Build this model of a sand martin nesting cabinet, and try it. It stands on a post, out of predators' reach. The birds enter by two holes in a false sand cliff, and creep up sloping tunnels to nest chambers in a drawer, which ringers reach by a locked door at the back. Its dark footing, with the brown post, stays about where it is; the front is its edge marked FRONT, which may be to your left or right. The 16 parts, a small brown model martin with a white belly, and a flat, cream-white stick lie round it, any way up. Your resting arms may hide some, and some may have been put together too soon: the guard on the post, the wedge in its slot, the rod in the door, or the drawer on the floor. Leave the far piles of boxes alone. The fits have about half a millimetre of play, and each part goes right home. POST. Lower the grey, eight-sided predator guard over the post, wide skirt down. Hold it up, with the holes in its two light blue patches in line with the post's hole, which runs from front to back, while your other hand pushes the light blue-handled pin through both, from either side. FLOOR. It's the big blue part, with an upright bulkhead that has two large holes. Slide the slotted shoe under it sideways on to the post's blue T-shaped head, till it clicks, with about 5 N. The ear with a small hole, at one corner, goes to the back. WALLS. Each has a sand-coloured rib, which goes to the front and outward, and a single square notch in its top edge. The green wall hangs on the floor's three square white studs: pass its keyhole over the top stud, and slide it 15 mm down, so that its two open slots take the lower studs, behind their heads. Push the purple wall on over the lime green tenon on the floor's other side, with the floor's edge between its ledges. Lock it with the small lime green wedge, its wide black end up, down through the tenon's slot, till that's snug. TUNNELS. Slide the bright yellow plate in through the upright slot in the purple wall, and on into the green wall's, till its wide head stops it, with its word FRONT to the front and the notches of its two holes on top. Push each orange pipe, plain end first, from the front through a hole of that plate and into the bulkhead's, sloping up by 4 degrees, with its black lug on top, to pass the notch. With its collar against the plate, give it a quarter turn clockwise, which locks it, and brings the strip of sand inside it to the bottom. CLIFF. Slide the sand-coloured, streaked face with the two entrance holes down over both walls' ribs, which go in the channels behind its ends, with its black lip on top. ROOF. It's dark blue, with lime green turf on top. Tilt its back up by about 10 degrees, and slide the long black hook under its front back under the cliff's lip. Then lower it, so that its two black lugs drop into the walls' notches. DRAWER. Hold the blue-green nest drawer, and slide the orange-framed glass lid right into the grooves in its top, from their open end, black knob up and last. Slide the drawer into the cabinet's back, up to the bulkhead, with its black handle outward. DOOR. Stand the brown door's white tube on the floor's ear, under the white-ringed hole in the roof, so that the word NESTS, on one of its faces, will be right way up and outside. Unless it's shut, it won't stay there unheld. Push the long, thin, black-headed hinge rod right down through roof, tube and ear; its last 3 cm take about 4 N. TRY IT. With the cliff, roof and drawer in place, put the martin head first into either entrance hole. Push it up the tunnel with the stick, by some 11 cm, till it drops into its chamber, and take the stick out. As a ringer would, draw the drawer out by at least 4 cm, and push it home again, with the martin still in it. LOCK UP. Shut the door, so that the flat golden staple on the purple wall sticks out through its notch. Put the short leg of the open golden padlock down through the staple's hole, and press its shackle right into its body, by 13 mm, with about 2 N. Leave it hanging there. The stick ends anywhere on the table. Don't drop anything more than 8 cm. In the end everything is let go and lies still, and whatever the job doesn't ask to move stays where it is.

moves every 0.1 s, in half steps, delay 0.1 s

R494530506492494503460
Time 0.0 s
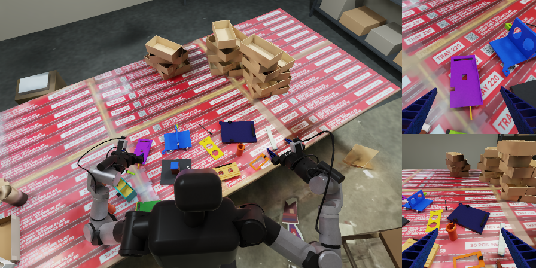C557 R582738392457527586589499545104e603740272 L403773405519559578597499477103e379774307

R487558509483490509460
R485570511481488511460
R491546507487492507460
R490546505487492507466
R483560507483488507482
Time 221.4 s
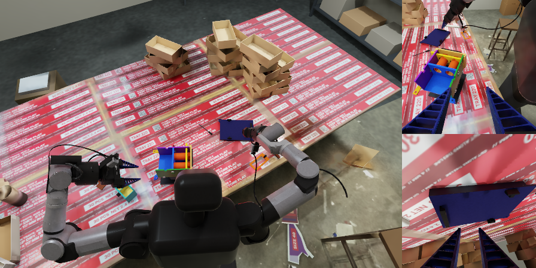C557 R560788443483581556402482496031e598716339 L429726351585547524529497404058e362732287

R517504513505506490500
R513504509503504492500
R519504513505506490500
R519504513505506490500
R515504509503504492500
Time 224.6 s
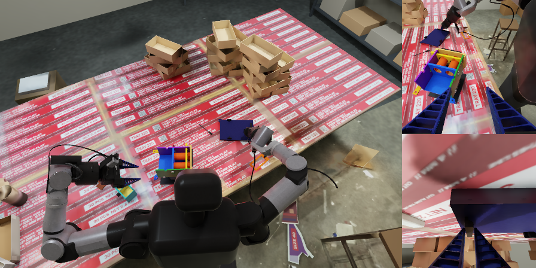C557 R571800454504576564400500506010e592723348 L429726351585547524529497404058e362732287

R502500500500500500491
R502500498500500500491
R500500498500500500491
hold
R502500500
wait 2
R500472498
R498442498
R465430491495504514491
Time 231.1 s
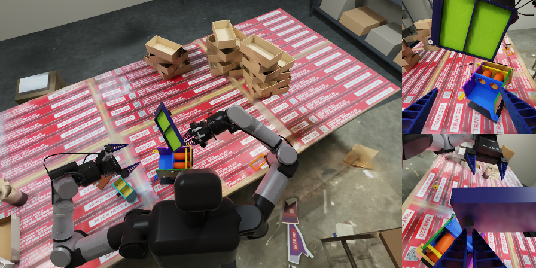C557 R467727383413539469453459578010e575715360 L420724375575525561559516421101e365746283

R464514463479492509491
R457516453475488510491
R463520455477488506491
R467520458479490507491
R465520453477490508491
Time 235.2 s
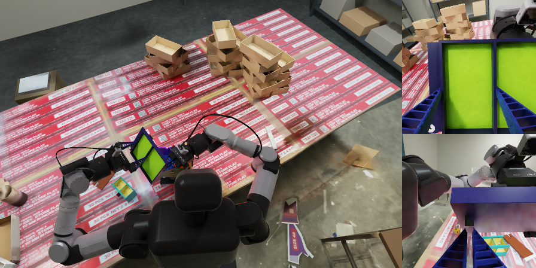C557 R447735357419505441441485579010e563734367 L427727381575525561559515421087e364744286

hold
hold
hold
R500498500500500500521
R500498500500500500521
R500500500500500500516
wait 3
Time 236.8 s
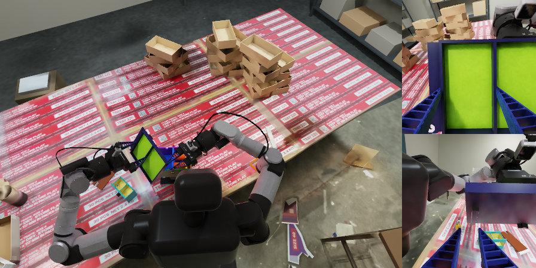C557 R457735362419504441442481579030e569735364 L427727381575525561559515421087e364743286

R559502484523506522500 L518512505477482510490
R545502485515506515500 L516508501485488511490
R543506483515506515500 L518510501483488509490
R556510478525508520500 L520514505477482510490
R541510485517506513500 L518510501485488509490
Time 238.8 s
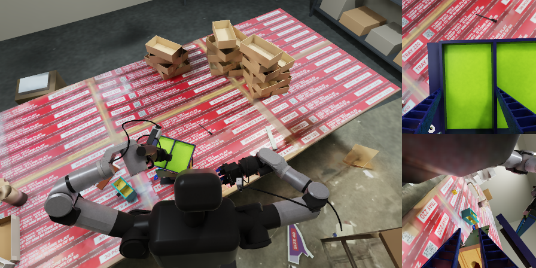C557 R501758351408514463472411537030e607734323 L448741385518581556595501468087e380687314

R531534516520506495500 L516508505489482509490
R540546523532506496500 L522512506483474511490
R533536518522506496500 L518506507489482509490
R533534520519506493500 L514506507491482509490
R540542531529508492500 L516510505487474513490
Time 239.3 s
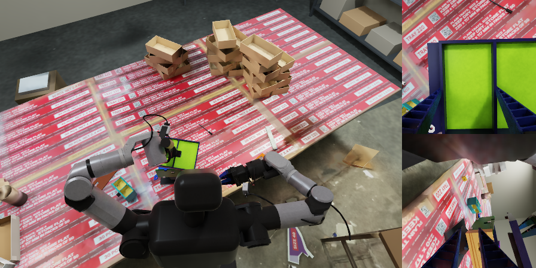C557 R509767354407523471471406518030e608731317 L453744386501588548599507485087e396677323

R532534528523506494500 L514506505491482509490
R532532528521506491500 L500520506493486508490
R542538537529506488500 L492538503491482507490
R536530531521506489500 L494532502494486506490
R536526533521504487500 L498512502498496502490
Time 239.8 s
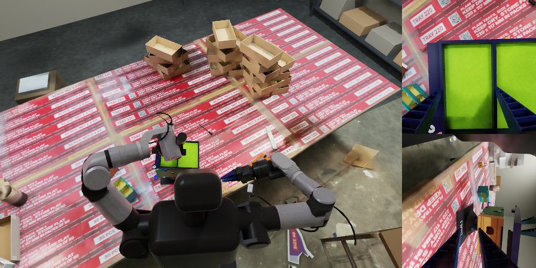C557 R518776362408535482465406498030e609728314 L454749387487591539599514500087e408674329

R545534539527504484500
R538526535521504487500
R538524533519504487500
R547528541525504484500
R542524535519504485500
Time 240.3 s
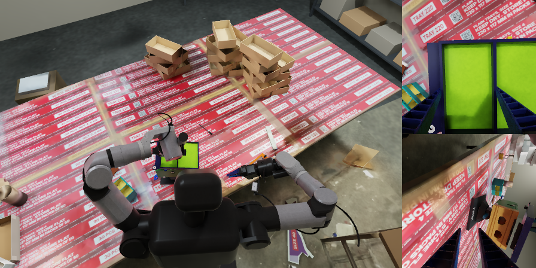C557 R527783370412548493454413480030e609725313 L454750387486591539599515501087e409674330

R542520535519502483500
R551524542525502480500
R544518535519502483500
R546516533517500483500
R555516542523500480500
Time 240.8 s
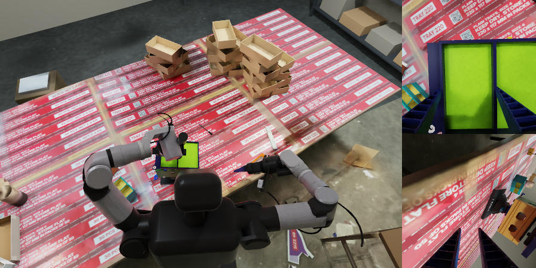C557 R539789379421561504441427465030e609721313 L454750387486591539599515501087e409674330

R546512537519502483500e496476504
R548512533517500481500
R557514538520498477500
R550510534517500481500
R550506534517500481500
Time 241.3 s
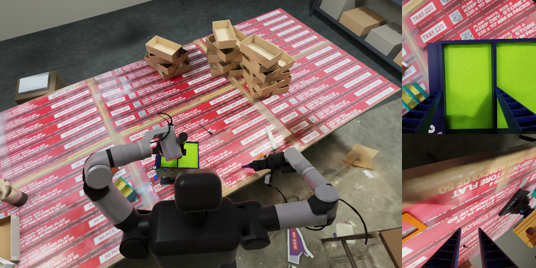C557 R551792387431571515431444454030e608718313 L454750387486591539599515501087e409674330

R562506536520498477500
R554504532516498479500
R554502530516498479500
R562500534518496475500
R554502528514498479500
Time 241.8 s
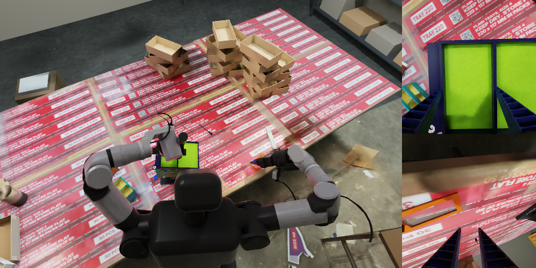C557 R564794395445580525424465445030e607713314 L454750387486591539599515501087e409674330

R554500526514496479500
R560498526516496479500e505510490
R556496528516498479500e507520486
R529494516509500491500
R523494514507498492500
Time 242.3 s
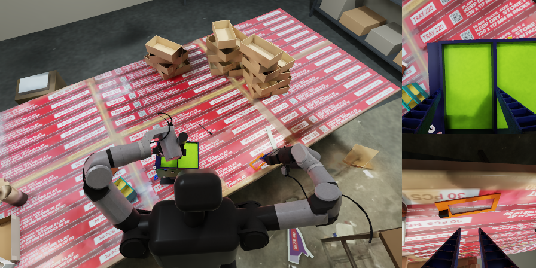C557 R577794401459585533422485440030e607713313 L454750387486591539599515501087e409674330

R529498512507498488500
R529498512507498488500
R521496512505498492500
R521498510505500492500
R515496509504500494500e507520492
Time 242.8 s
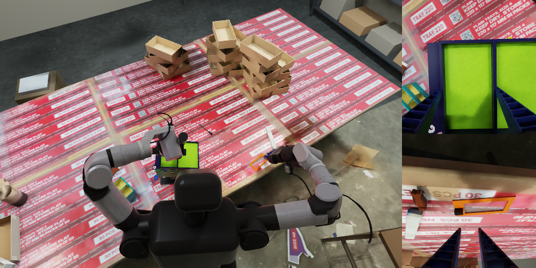C557 R584793404466586537422495438030e608713313 L454750387486591539599515501087e409674330

R510498507504498496500e506522494
R509496509
R512498507502500496500
R512498505
R510498505502500496500 Le497506508
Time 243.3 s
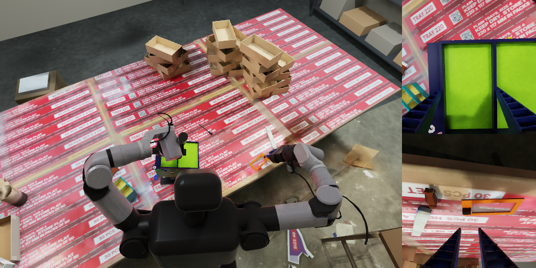C557 R586793405467586538422498437030e608716312 L454750387486591539599515501087e409674330

R508498505e502512496 Le497506508
R504498502e502512496
hold
hold
hold
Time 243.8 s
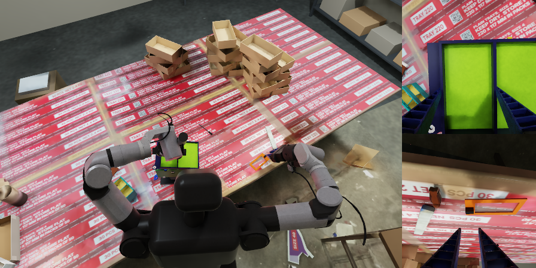C557 R587793405468586539422500437030e609717312 L454750387486591539599515501087e409674331

hold
hold
hold
L498504502500498502490
L498508504500498504490
L498510502500500506490
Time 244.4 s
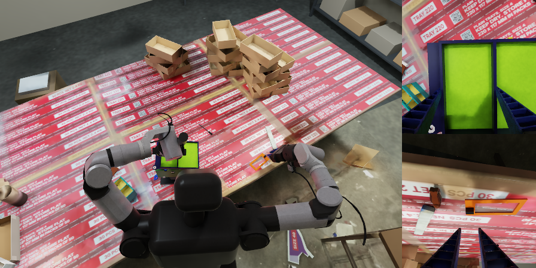C557 R587793405468587539422500437030e609717312 L454751387485591539599515502087e409675331

L496508502
L496510504500500504490
L498510504500500504490
L498510500
L498508500
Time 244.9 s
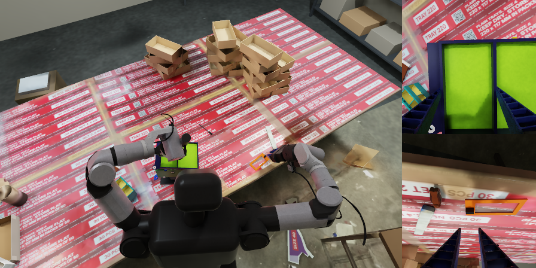C557 R587793405468587539422500437030e609717312 L454753388482590539598519502087e411675332

L496508500
L496508500
L494504500
L492502499
L490500499
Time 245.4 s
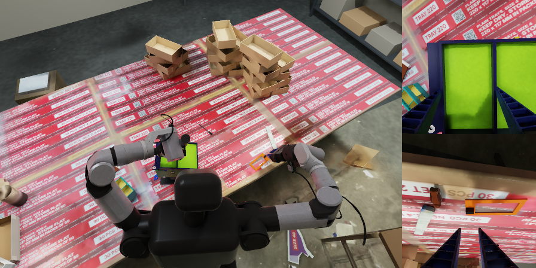C557 R587793405468587539422500437030e609717312 L453754388482590539598519502087e410675332

L488500497
L492504497500500498490
L496510500500500494490
L496512500501500492490e474514502
L496510498501500492490
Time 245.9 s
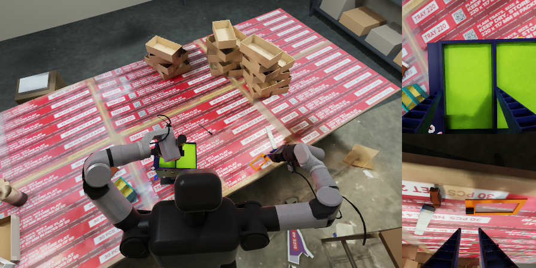C557 R587793405468587539422500437030e609717312 L451754388485591539599515503087e407676332

L500506498
hold
hold
hold
L500504498498502500490
L502506496498504498490
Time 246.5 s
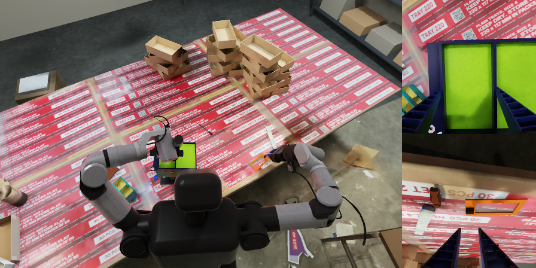C557 R587793405468587539422500437030e609717312 L451755388487591539599513502087e404677332

L500508498498502496490
L498508498500500494490
L498508498500500494490
L498508498498500494490
L498510500498500494490
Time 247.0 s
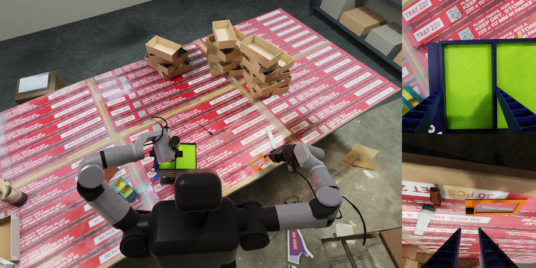C557 R587793405468587539422500437030e609717312 L451757388492592539600508501087e401679331

L498510500500500494490
L500510498500500494490
L500510498498500494490
L500512498498500494490
L500500500500500500490
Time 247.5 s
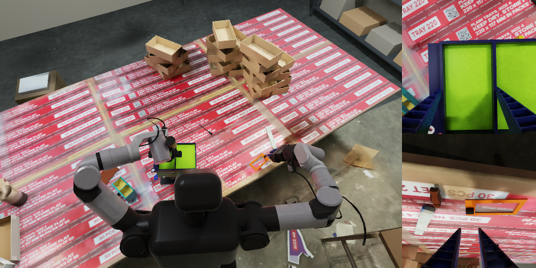C557 R587793405468587539422500437030e609717312 L450758388497592539600503502087e398680330

L500500500500500500490
hold
hold
hold
hold
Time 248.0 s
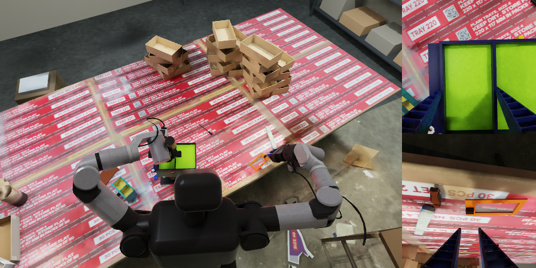C557 R587793405468587539422500437030e609717312 L450758388497592539600502502087e398680330

L502498500504500504490
L502492498505502510490
L502494498503502508490
hold
hold
hold
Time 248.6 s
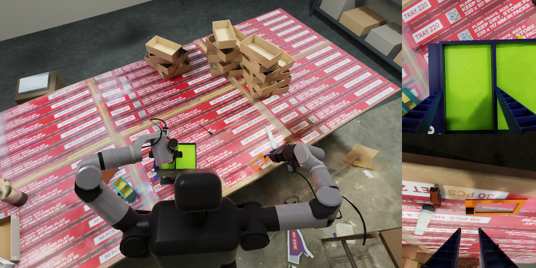C557 R587793405468587539422500437030e609717312 L451757388494591542600507501087e400679330

hold
L500500498502500500490
L500502498
L500504500500500498490
L500506500
L500506500500500496490
L500506498
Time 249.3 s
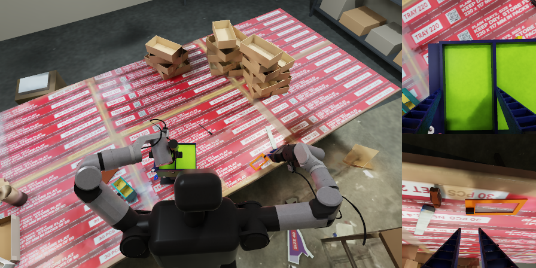C557 R587793405468587539422500437030e609717312 L451758388494590542600506501087e399679330

L500506498500500496490
L500506500
L500508500500500496490
L500508500500500494490
L500510498500500494490
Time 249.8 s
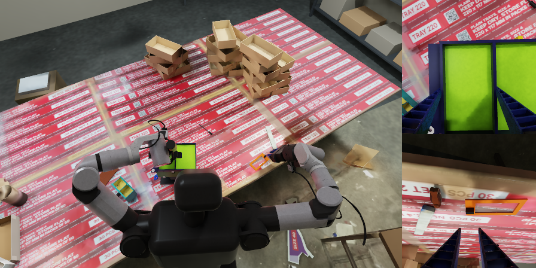C557 R587793405468587539422500437030e609717312 L451759388497590543600503501087e397680330

L500508498
L500506498
L500500500
hold
hold
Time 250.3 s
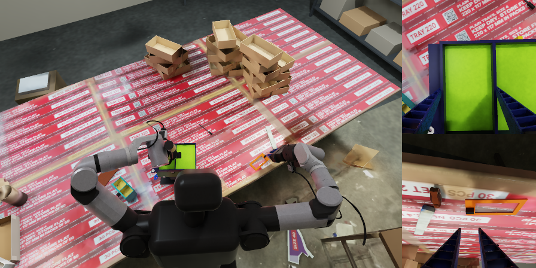C557 R587793405468587539422500437030e609717312 L450759388499590543600501501087e396680329

hold
hold
L500502500500500500514
L500500500500500500514
L500500500500500500511
hold
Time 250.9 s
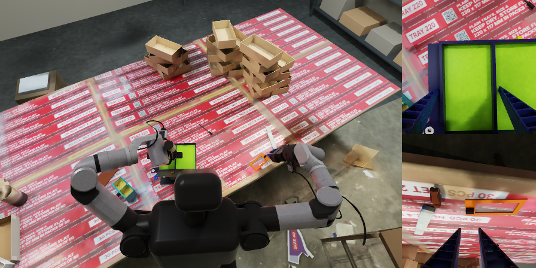C557 R587793405468587539422500437030e609717312 L451759388499590543600501501098e396680329

hold
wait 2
L499484492
L499468484
L490454501510498501460
L477450518518496501460
